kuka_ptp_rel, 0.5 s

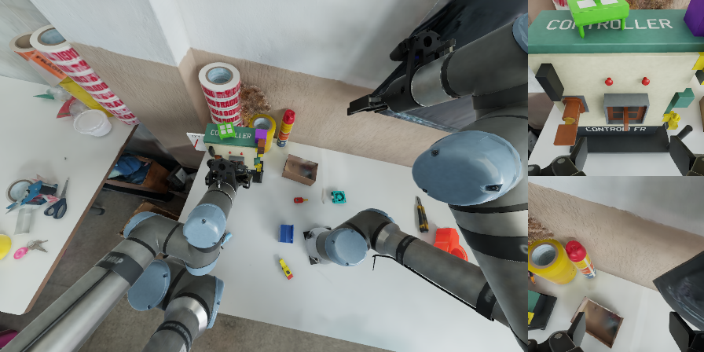R joints -71 -53 -111 -78 81 15, 374 -363 425, 49 0 -87, 1 -100 1, 87. L joints -117 -64 -149 -12 99 -11, 318 42 215, 69 -17 -70, -23 -97 1, 87. Camera 69 6 762, 37 -13 -92, -15 -99 7

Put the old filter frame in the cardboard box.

L: PTP_REL {A1 0.10, A2 -3.30, A3 -0.01, A4 3.03, A5 0.27, A6 0.34}
L: GRIP(47.2)
